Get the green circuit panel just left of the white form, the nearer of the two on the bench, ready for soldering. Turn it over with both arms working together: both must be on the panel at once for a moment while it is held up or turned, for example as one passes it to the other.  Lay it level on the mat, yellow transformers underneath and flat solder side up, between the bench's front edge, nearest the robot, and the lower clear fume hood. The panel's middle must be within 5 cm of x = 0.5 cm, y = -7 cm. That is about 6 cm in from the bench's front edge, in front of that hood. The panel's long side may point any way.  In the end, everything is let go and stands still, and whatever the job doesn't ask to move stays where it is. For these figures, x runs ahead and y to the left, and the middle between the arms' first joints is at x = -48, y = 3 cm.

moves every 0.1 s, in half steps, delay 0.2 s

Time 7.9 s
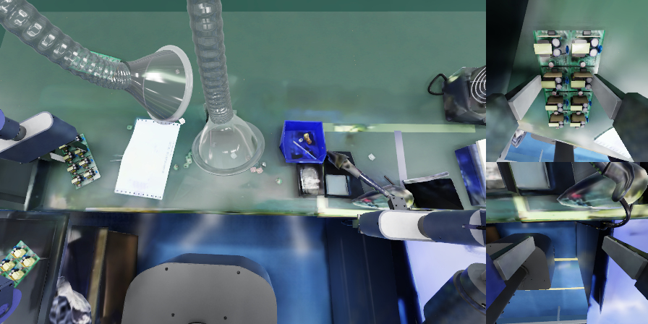C576 R572650248498600500600502495090e580634189 L370669298499600500588501548063e355623219

R498494499502502505500 L501494498
R497490501504504511500 L501490498
R488480501507506522500 L511480496503502495490
R479472501510508530500 L522472493504504488490
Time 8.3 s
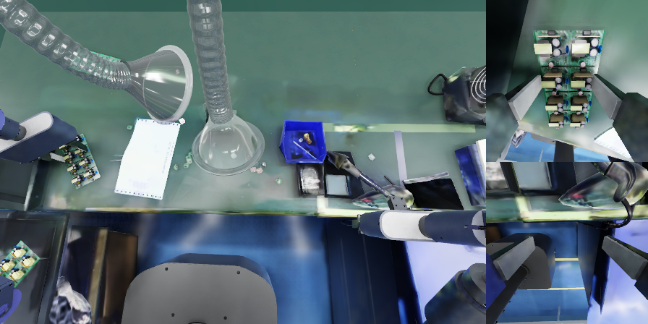C576 R572649248495600501600505494090e580634189 L370668298499600500588501548063e355623219

R468466502511508530500e490502497 L536466487506506476490
R459464501511508530500e487502498 L544462484507508468490
R455462500511508532500 L550462481508510466490e497516480
R453462501509510531500 L553464480508510466490e497516480
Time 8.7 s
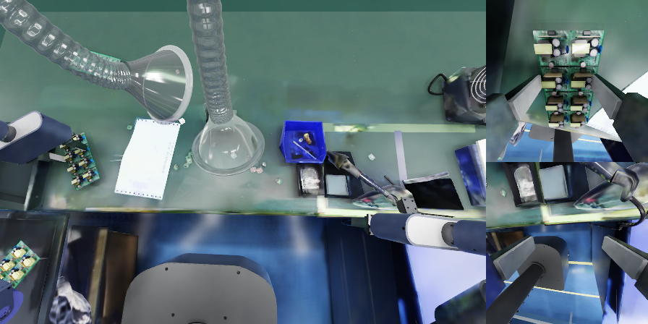C576 R566642249473596510595528489090e576635188 L377661296515599504589485543063e356625217

R447460502509508531500 L555462476507508465490
R445460501511508530500e470506494 L557462477507508465490
R445460501511510530500e474508485 L560460479509510464490
R448462501511508530500 L558460478509510464490
